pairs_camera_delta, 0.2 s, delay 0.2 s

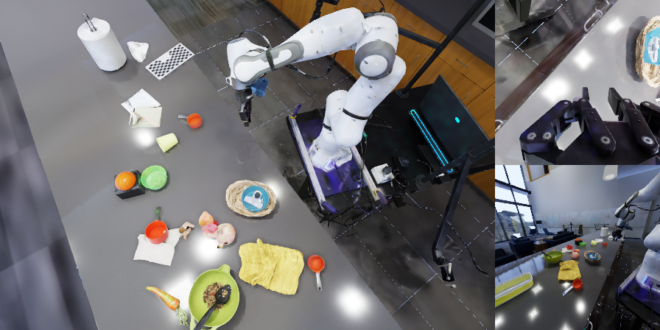R 1 -196 1142, 13 78 61, -22 62 -75, 30. Camera 1119, 0 -43 -90

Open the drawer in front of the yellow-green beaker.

position x=+1 y=-75 z=+94 rotation rx=-8.5 ry=+1.0 rz=+17.6 grip=+1
